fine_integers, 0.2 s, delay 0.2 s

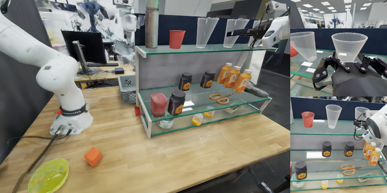R 750 -110 494, 96 18 -20, 18 -98 -2, 89. Camera 180 577 537, 80 -25 -55, -28 -96 3
74952,-10965,49377,-23298,-1914,-19070,8880

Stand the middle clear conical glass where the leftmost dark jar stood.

75389,-10832,49044,-23333,-1920,-19240,8852
